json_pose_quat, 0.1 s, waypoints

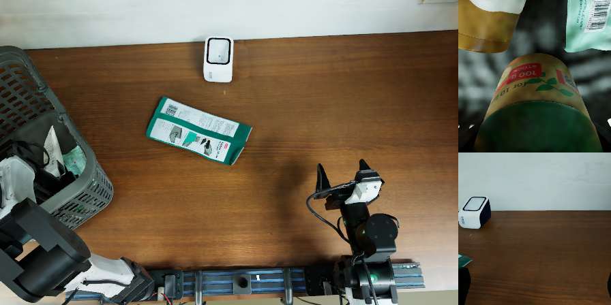R 244 -236 182, 99 9 -11, 9 -100 -2, 97. L 201 422 83, -12 -8 -99, 57 -82 0, 67. Camera 21 16 906, 35 1 -94, -3 -100 -2
{"right": {"position": [0.244, -0.236, 0.182], "rotation": [0.038, -0.746, -0.026, -0.665], "gripper": 0.097}, "left": {"position": [0.201, 0.422, 0.083], "rotation": [0.022, 0.953, 0.295, -0.067], "gripper": 0.067}}

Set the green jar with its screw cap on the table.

{"right": {"position": [0.244, -0.236, 0.183]}, "left": {"position": [0.201, 0.421, 0.084], "rotation": [0.024, 0.952, 0.298, -0.067], "gripper": 0.026}}
